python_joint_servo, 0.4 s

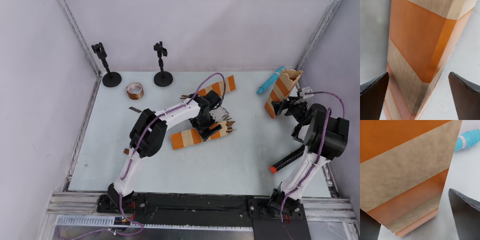R joints -25 118 48 64 -45 -2, 478 -405 96, 94 33 -7, 33 -94 -2, 85. L joints -43 132 108 -54 3 14, 333 -18 34, 12 -20 -97, -85 -52 0, 81. Camera -184 21 963, 53 6 -85, 4 -100 -4
right.servo_j([-0.444, 2.059, 0.837, 1.118, -0.792, -0.038])
right.gripper.move(0.085)
left.servo_j([-0.755, 2.303, 1.881, -0.942, 0.060, 0.251])
left.gripper.move(0.081)

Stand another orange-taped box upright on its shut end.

right.servo_j([-0.444, 2.059, 0.837, 1.119, -0.791, -0.038])
right.gripper.move(0.086)
left.servo_j([-0.752, 2.310, 1.874, -0.920, 0.062, 0.234])
left.gripper.move(0.082)
